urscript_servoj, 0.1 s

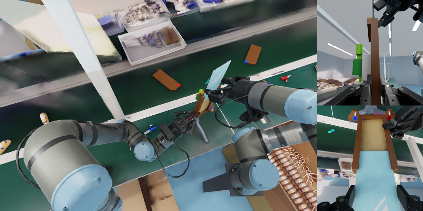R joints 7 -34 -122 -86 47 231, 291 -164 450, 62 43 -66, -57 82 1, 80. L joints -134 -100 -141 -95 -81 175, 268 -124 267, 52 -74 42, -82 -57 1, 18. Camera -80 39 1008, 46 1 -89, -1 -100 -2
servoj([0.1190, -0.5860, -2.1234, -1.4968, 0.8151, 4.0366]) # right
rq_move(23) # right
servoj([-2.3449, -1.7533, -2.4531, -1.6588, -1.4131, 3.0524]) # left
rq_move(201) # left

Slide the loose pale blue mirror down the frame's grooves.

servoj([0.1211, -0.5762, -2.1435, -1.4865, 0.8124, 4.0392]) # right
rq_move(141) # right
rq_move(254) # left
